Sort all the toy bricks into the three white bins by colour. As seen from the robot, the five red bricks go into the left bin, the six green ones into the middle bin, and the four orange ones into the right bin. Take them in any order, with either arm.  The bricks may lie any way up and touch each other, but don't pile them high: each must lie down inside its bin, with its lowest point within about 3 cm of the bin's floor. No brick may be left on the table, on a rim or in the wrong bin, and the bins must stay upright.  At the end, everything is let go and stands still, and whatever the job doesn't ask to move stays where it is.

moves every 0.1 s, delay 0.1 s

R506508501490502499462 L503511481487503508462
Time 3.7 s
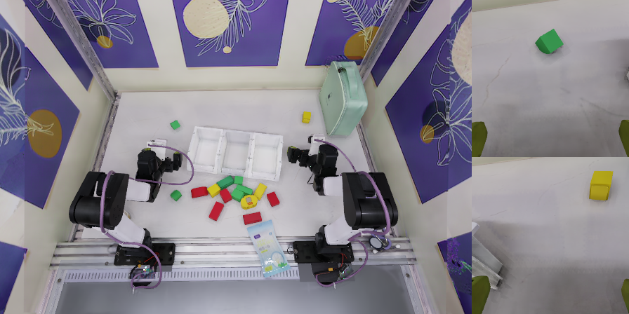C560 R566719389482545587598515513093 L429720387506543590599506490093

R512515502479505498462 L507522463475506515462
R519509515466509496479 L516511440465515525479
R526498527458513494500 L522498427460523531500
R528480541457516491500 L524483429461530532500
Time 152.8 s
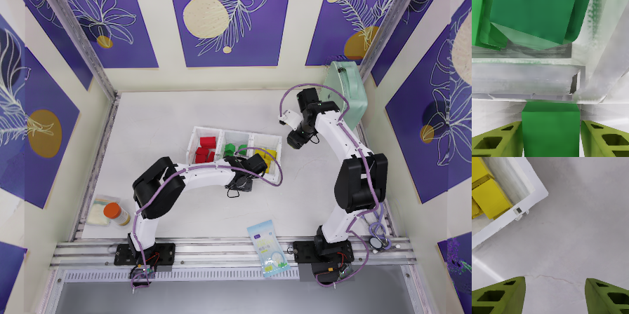C560 R557703388495596528567483572041 L502732354502595533599502487034

L500502501499500499488
L496479498500504500488
L492456495500508501488
L469446485500525506490
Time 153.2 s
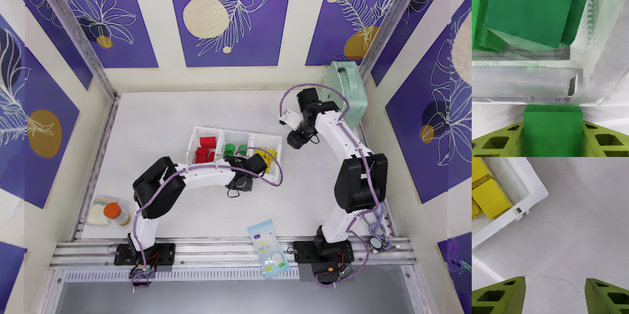C560 R557703388495596528567483572041 L502732355502594533599502485031

L449436477500541510490
L442432481501551511490
L444439487501556514490
L472450510502558516490
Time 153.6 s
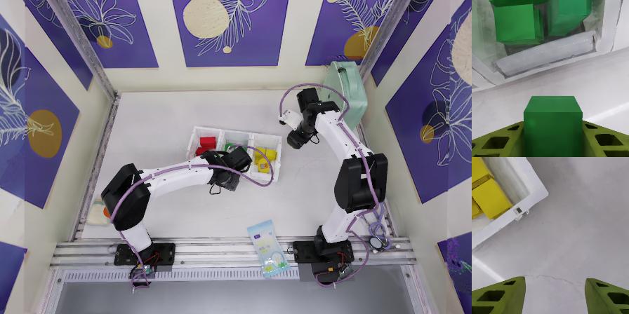C560 R557703388495596528567483572041 L490715352507594534588510454031

L493459526502559517490
L514461538503560515490
L525461545505560513490
L530469548507557512490
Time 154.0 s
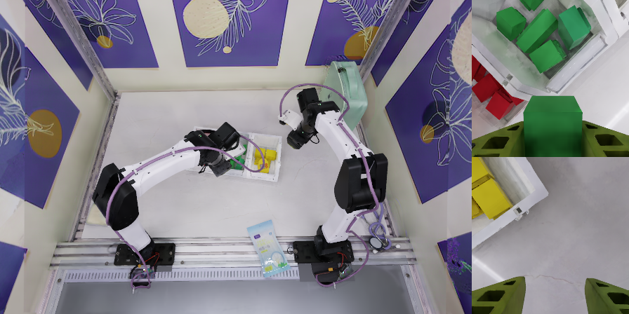C560 R557703388495596528567483572041 L486703361510594534557523421031

L533474552509555512490
L532499546510546509490
L529522538509538506490
L517533519503525504490
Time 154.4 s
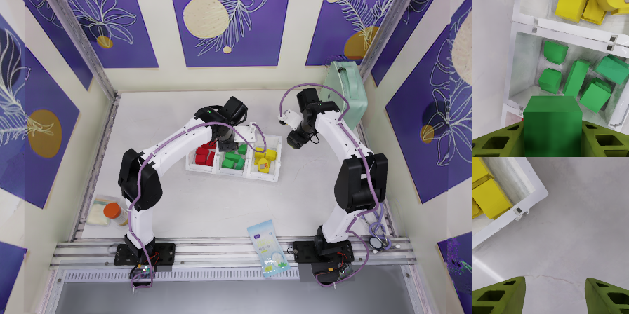C560 R557703388495596528567483572041 L497699382517591537505536407031

L513530510500514501490
L509516504499507498490
L508503502500504496490
L508496502501502495490
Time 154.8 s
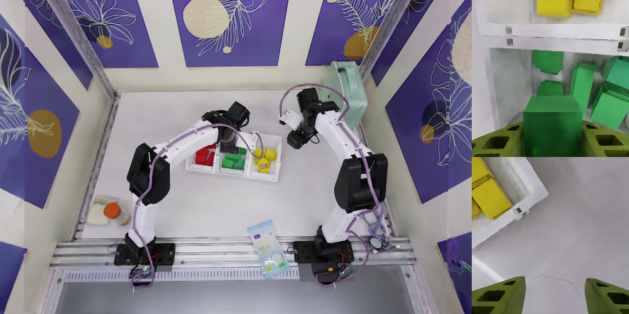C560 R557703388495596528567483572041 L498709385517593534489536407031

L507496501500502496490
L505497500500501496490
L505497500499501496490
L505497500500501497490
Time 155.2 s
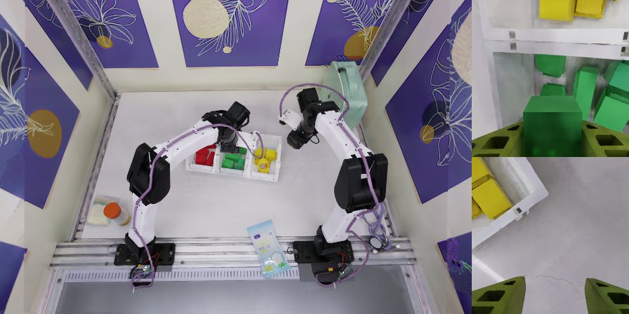C560 R557703388495596528567483572040 L499709385518592534489537408031

L503496500
L502496500
L501497500
L500497500
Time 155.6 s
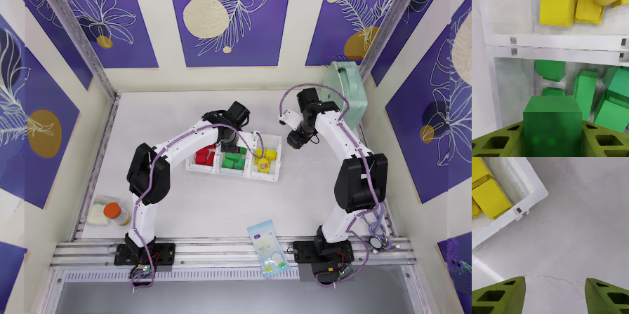C560 R557703388495596528567483572040 L500709385520592534489536407031

L500497500
L500497500
L500497500
L500497500
L500497500
L500498500
L500498500
L500498500
L502506508502500498490
L504514516503500497490
L504528516502500497490
L504542514
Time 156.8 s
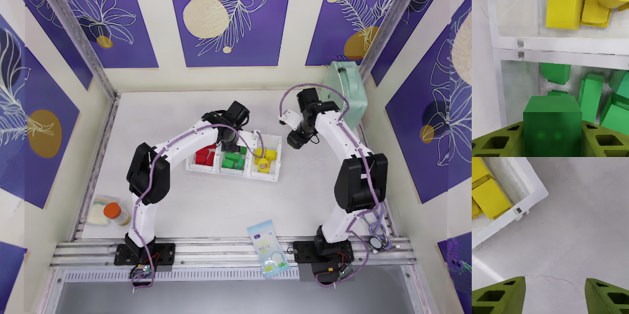C560 R557703388495596528567483572040 L501709387522591536490539408031

L502546506497500501490
L501544501495500503490
L501531500496501503490
L501520500
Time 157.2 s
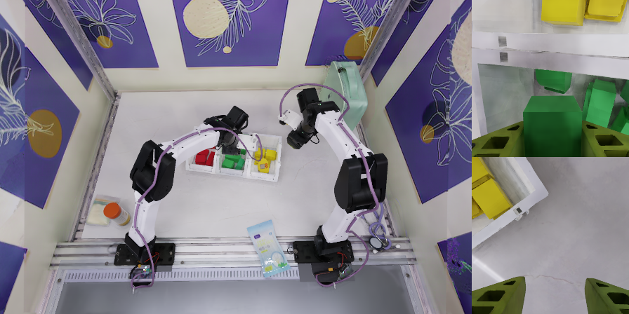C560 R557703388495596528567483572040 L501718389522591536490538408031

L501516500
L500516499
L500516499
L500516499
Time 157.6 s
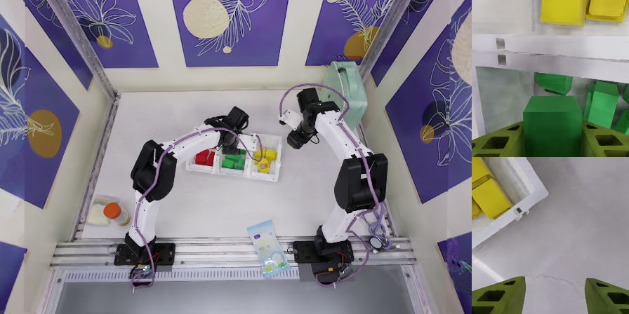C560 R557703388495596528567483572040 L501718390522591536490539408031

L500516498497500501514
L500512499498500501510
L497482494500500500507
L494453489
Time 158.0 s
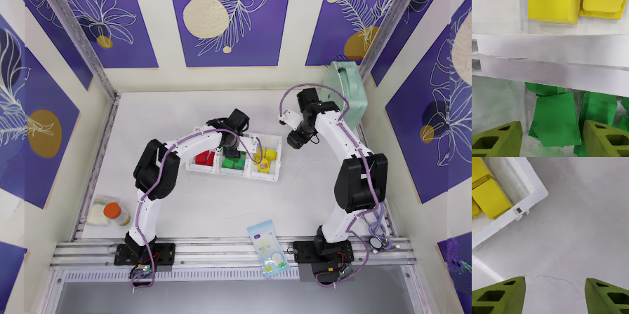C560 R557703388495596528567483572040 L501722389521592534489536408042

L487439485501499499500
L482424482501499498500
L461428478498491497500
L441442474493483497500
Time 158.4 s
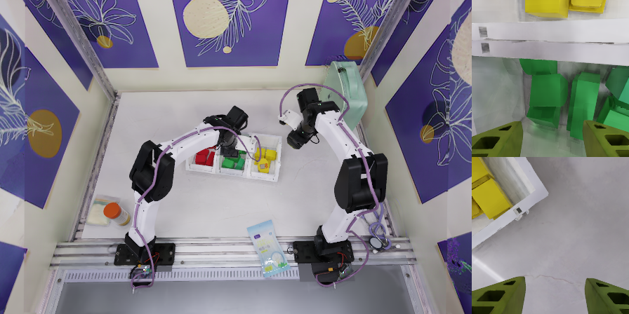C560 R557703388495596528567483572040 L498714386520593532489535407041

L423459475488476499500
L415475474485472500500
L421477474486474500500
L427472474489477499500
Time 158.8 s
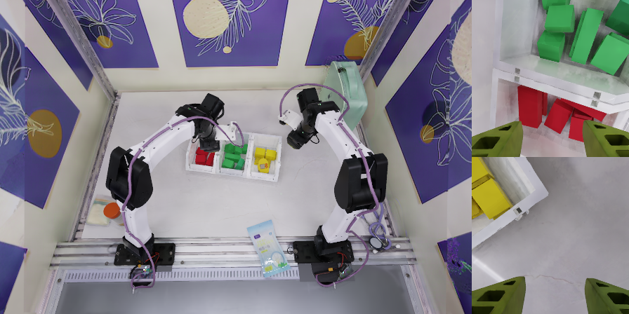C560 R557703388495596528567483572040 L477703385515594530510528405041

L447468478494484499500
L463469482498489498500
L481477482498494499500
L491483483498497499500
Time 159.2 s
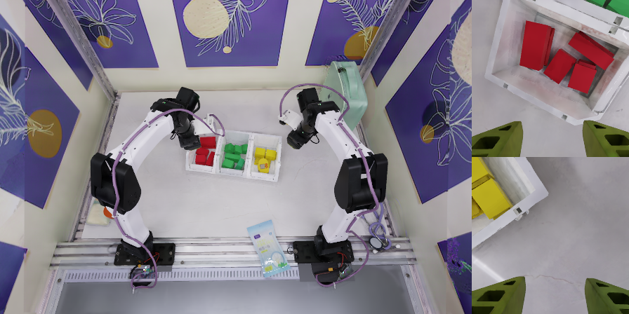C560 R557703388495596528567483572040 L461698384511595528527524407041

L494486484498498499500
L495485485
L495485486
L494485486
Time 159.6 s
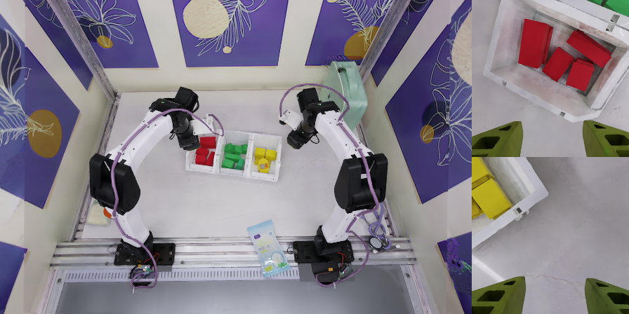C560 R557703388495596528567483572040 L460698383511596527527523407041

L495486488
L496490492
L498497496
hold
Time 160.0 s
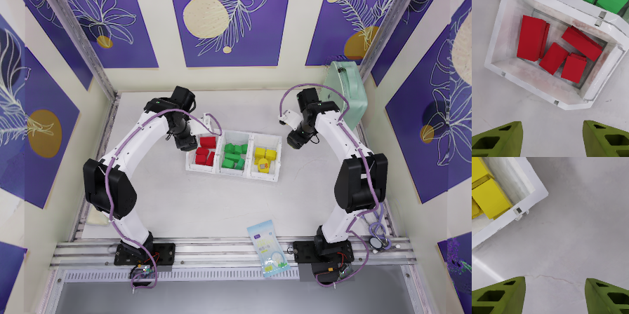C560 R557703388495596528567483572040 L459694380512596527528523407041

hold
L501501502
L501501502
L501501502
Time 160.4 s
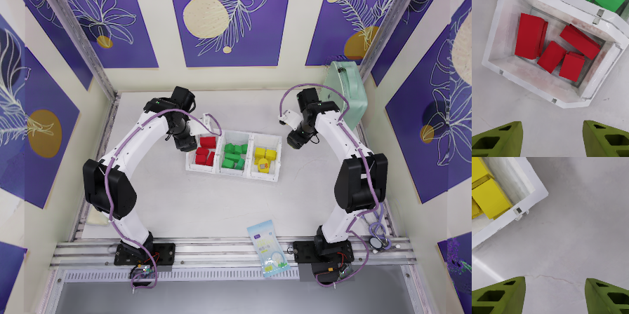C560 R557703388495596528567483572040 L459694380511596527529522407041

L501501502
L501501502
hold
hold
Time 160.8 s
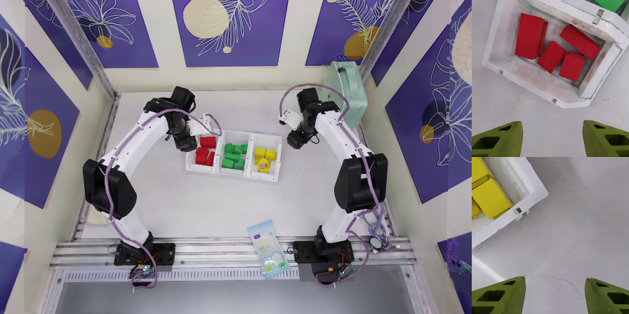C560 R557703388495596528567483572040 L459694380511596527529522407041

hold
hold
hold
hold
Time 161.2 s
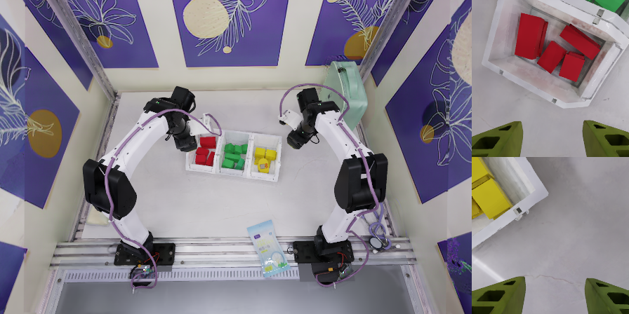C560 R557703388495596528567483572040 L459694380511596527529522407041

hold
hold
hold
hold
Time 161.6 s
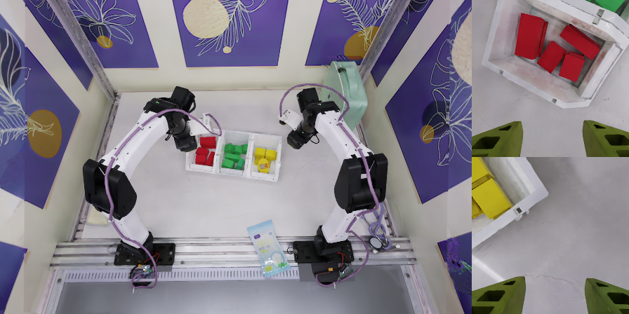C560 R557703388495596528567483572040 L459694380511596527529522407041

done
